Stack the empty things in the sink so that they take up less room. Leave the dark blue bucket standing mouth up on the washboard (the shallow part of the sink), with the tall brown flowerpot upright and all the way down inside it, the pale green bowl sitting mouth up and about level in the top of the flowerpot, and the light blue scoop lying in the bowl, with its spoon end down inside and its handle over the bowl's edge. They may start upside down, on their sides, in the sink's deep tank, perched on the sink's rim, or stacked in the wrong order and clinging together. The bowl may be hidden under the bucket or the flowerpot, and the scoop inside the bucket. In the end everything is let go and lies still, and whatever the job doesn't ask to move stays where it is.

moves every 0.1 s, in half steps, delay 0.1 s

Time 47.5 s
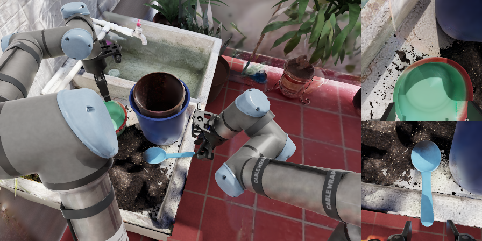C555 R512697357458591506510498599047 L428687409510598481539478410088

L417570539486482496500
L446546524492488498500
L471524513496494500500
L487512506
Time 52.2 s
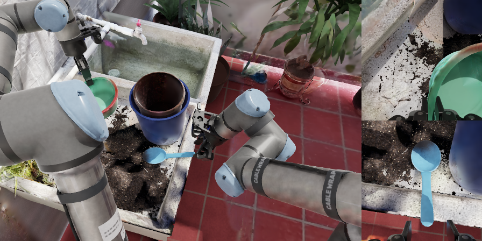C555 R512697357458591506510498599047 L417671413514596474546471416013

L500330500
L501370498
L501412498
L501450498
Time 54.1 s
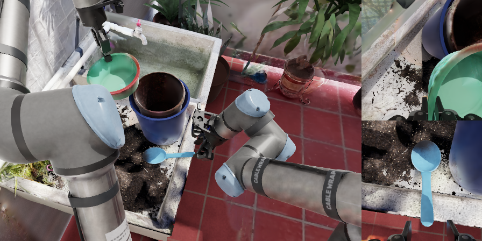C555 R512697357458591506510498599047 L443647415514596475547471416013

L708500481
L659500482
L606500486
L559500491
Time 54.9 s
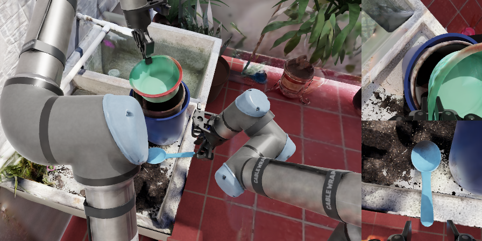C555 R512697357458591506510498599047 L473647412513596474547470417013

hold
hold
hold
hold
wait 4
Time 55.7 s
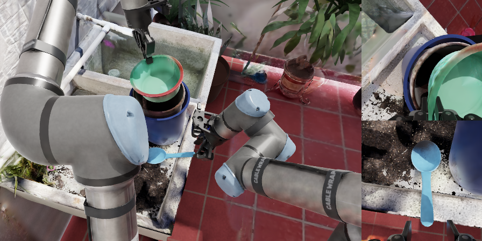C555 R512697357458591506510498599047 L473647412514596474547470417013

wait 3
L501512498
L501524498498500503490
L501536498
L503542499499502506490
L503548499499502506490
L503550499499502506490
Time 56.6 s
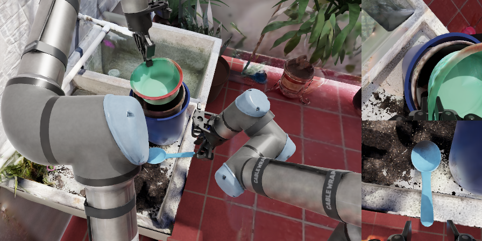C555 R512697357458591506510498599047 L473651412512596473547470417013

L503544499499502506490
L503540499
L503536499
L503526499
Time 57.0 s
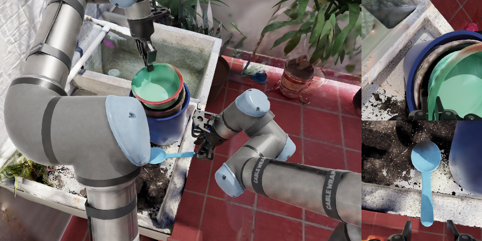C555 R512697357458591506510498599047 L473656412510596473547471416013

L503518499
L503510499500500500514
L503506499500500500513
L502502501500500500513
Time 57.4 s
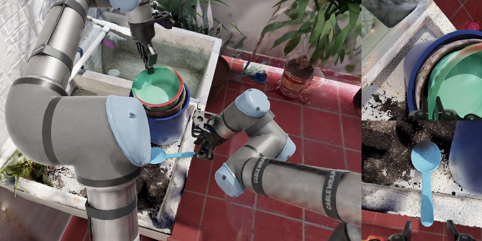C555 R512697357458591506510498599047 L473659412509596472547471416013

L502502501500500500513
L500498500
hold
hold
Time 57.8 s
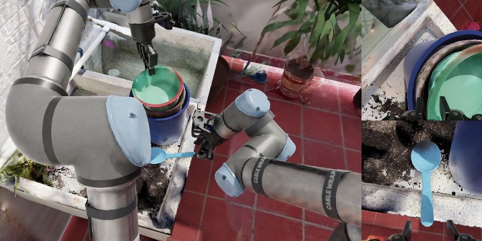C555 R512697357458591506510498599047 L474659412509596472547471416026

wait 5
L498484503
L497466510
L474436508500500500540
L456410504500500500540
L430394493500500500540
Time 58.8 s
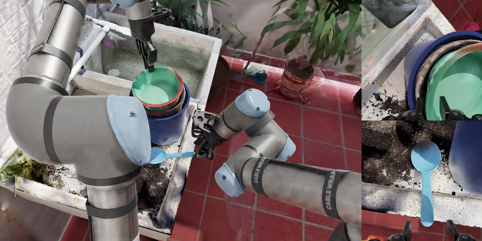C555 R512697357458591506510498599047 L473655413509596472547471416026

L411386485500500500540
L399384478500500500540
L392382474500500500530
L389378472500500500522
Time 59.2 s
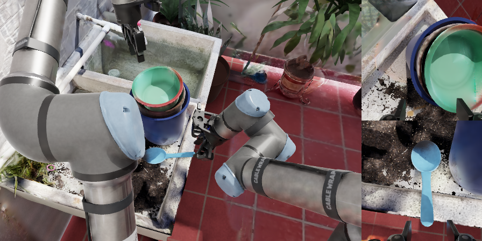C555 R512697357458591506510498599047 L463642412509596472547471417066

L389380472500500500521
L387380471500500500507
L387384471
L414412477
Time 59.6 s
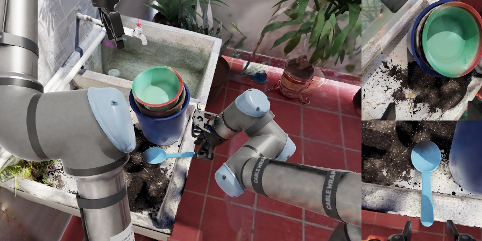C555 R512697357458591506510498599047 L450627409509596472547471417088

L442440484
L467468490
L484484495
L492494498
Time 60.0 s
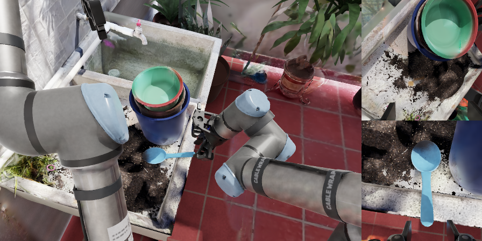C555 R512697357458591506510498599047 L442618406509596472547471417088

L496498500
hold
hold
hold
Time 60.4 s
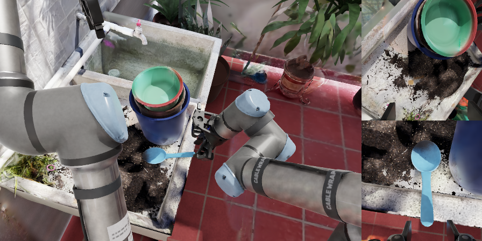C555 R512697357458591506510498599047 L441618406509596472547471417088

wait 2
R496510500
R490522501
R486532501
R483540502
R483544502
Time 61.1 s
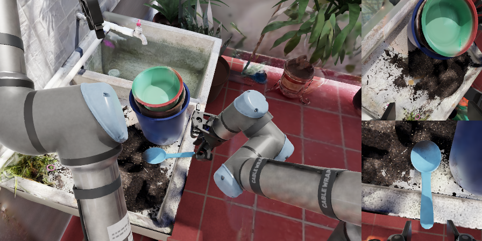C555 R511699357458591506510498599047 L441618406509596472547471417088

R483542502498502499500
R486538501
R486536501
R488526500500500500460
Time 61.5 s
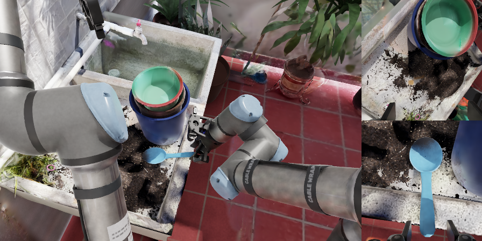C555 R509704358458591506511498599047 L441618406509596472547471417088

R493518500500500500460
R496510500500500500460
R498506499
R500504500500500500460
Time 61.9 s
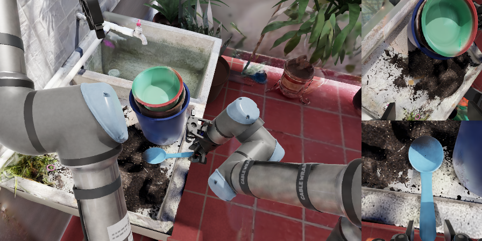C555 R508706358458591506511498599033 L441618406509596472547471417088

R500502500500500500473
R501502498500500500485
R501502498500500500485
R501502498500500500485
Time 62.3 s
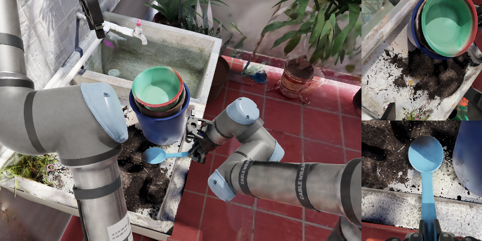C555 R507707358458591506511498599014 L441618406509596472547471417088

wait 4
R501496498
R499490497
R499476495
R498464492
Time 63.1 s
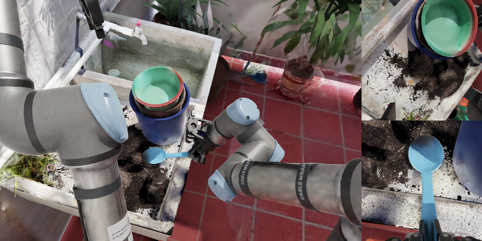C555 R508707358458591506511498599014 L441618406509596472547471417088

R495438488
R494416487
R492388482
R492366479
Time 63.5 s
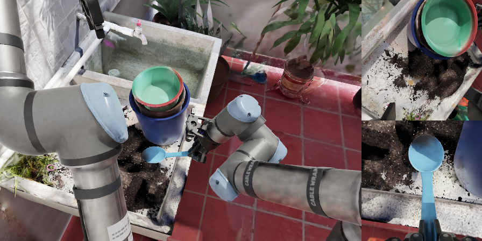C555 R507701356458591506511499599014 L441618406509596472547471417088

R492348479
R493338480
R495332485
R497330489
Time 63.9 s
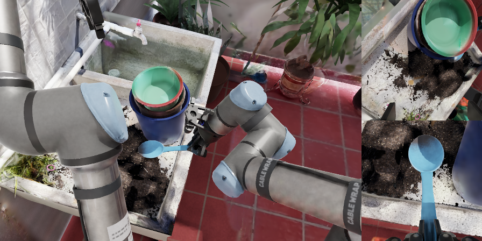C555 R506684354458591506511499599014 L441618406509596472547471417088

R497328494
R500328496
R499326497
R501326498
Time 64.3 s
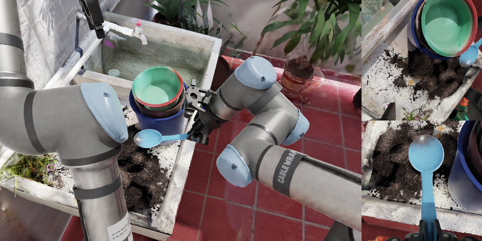C555 R506665353458591506511499599014 L441618406509596472547471417088

R501326498
R501326498
R501366498
R501406498
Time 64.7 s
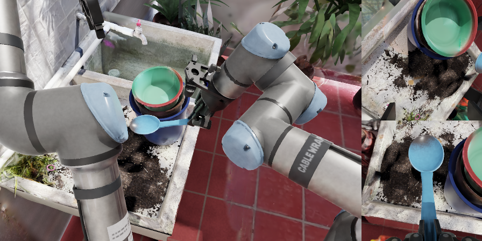C555 R506645353458591506511499599014 L441618406509596472547471417088

R501444498
R500470500
R500484500
hold
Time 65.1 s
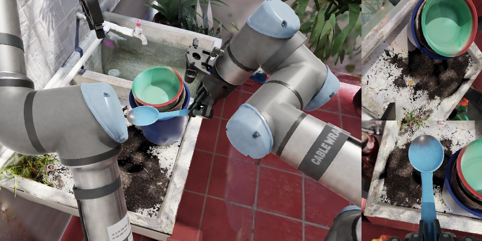C555 R506636352458591506511499599014 L441618406509596472547471417088

R500504500
R500508500
R500510500
R500510500
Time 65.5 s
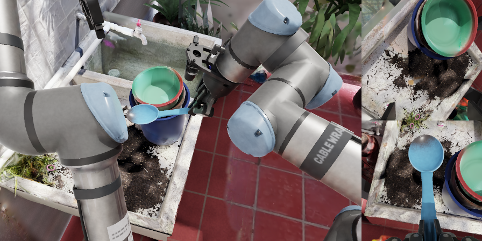C555 R506634352458591506511498599014 L441618406509596472547471417088

R500510500
R500506500
hold
hold
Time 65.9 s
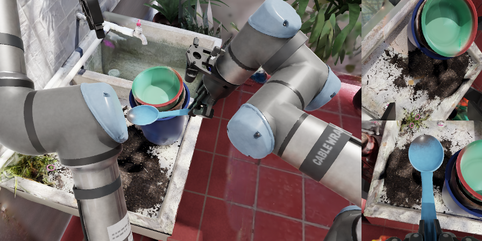C555 R506636352458591506511498599014 L441618406509596472547471417088

hold
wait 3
R499496521499504497490
R495496571497512489490
R493502638496520479490
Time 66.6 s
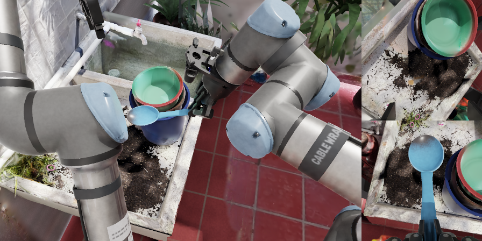C555 R506636353459591506511498599014 L441618406509596472547471417088

R495512694494530471490
R501522719493532468490
R507528697494528471490
R509524642496520479490
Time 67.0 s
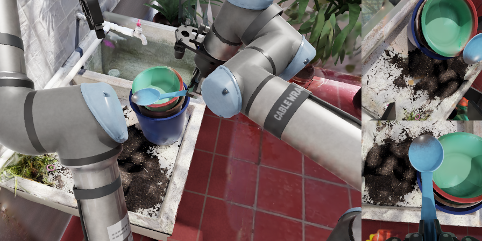C555 R505636372469595508521499598014 L441618406509596472547471417088

R508518588496512486490
R505510547499508495490
R503504523
R501502510
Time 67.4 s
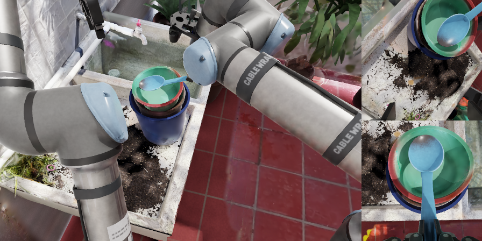C555 R506639386476597508527499596014 L441618406509596472547471417088

R501500505
hold
hold
hold
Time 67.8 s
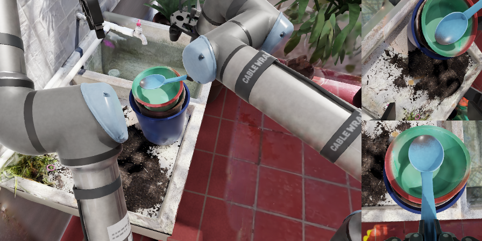C555 R506639387476597508528499596014 L441618406509596472547471417088

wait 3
R499512497501498498490
R499524497
R499536497502498497490
R499544497
R501548498503500495490
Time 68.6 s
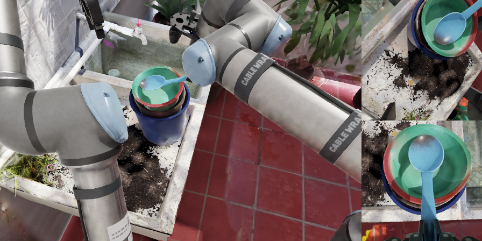C555 R506641387476597509528498596014 L441618406509596472547471417088

R501546498
R501540498
R501536498
R500526500
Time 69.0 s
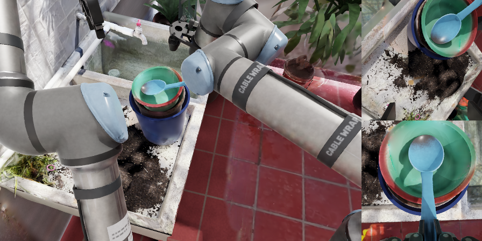C555 R506646387478597510528497596014 L441618406509596472547471417088

R500518500
R498512499500500500521
R498508499500500500521
R498506499500500500521
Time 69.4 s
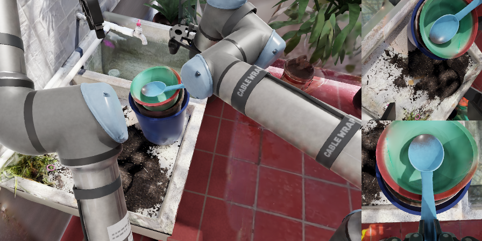C555 R506648387478597510528496596014 L441618406509596472547471417088

R501504498500500500521
R501504498500500500521
R500502500500500500506
hold
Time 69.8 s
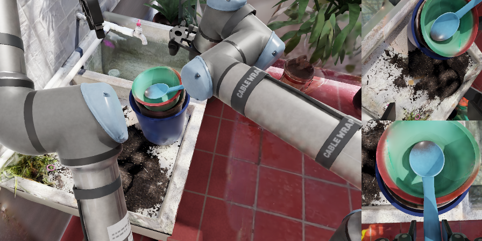C555 R506649387478597510528496596035 L441618406509596472547471417088

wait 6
R504482498
R509464496
R527434497500500500540
R546408501500500500540
R566394506500500500540
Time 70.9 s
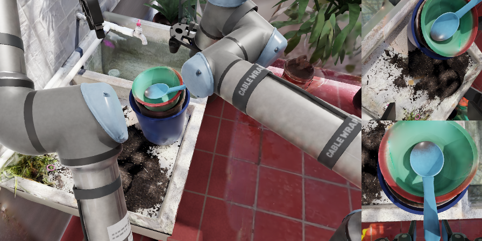C555 R507645387478597510528496596035 L441618406509596472547471417088

R580386510500500500540
R590384513500500500540
R596384515500500500530
R599384517500500500516
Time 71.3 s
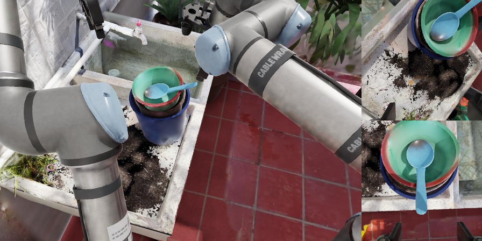C555 R516633388479597510528496596073 L441618406509596472547471417088

R599384517500500500512
R576412512502500501509
R553440508
R531464502
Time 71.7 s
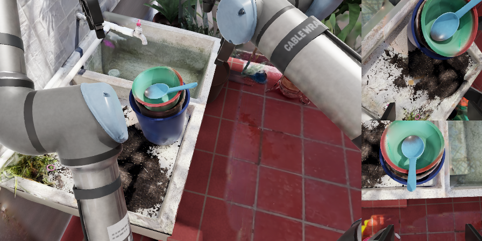C555 R527620390479597510528496596086 L441618406509596472547471417088

R516482500
R507490500
R503494499
hold
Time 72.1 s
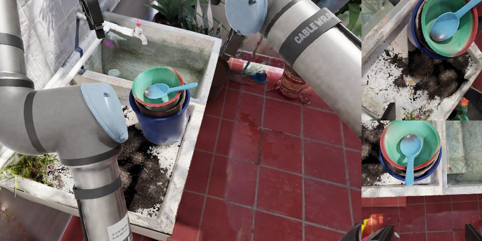C555 R530617390478597511528496596086 L441618406509596472547471417088

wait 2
R498504499
R498504499
R498504499
R498504499
hold
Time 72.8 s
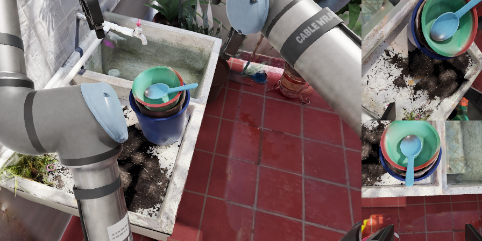C555 R530616390478597511528496596086 L441618406509596472547471417088

hold
hold
hold
hold
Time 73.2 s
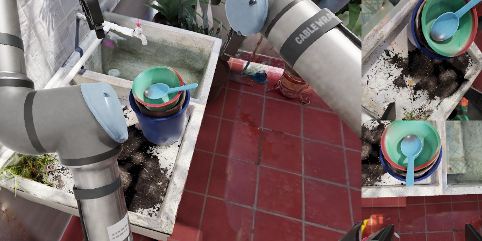C555 R530617390478597511528496596086 L441618406509596472547471417088

hold
hold
hold
hold
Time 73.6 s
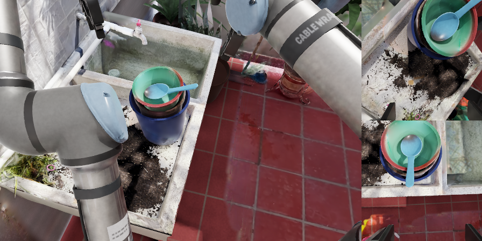C555 R530617390478597511528496596086 L441618406509596472547471417088

hold
hold
hold
hold
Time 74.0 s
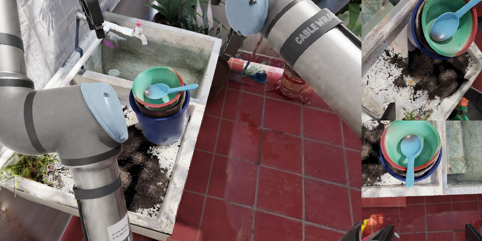C555 R530617390478597511528496596086 L441618406509596472547471417088

done
